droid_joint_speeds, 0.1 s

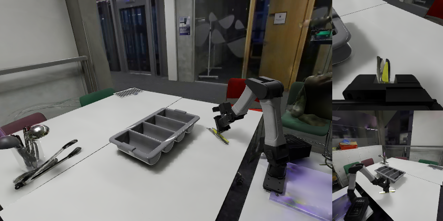R joints -35 110 49 19 5 4, 348 -254 16, 56 -49 -67, -65 -76 1, 10. Camera 14 753 646, 55 -73 -41, -81 -58 -5

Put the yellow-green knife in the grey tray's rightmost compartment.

[-0.01, -0.07, 0.02, -0.08, -0.01, -0.01, 1.00]
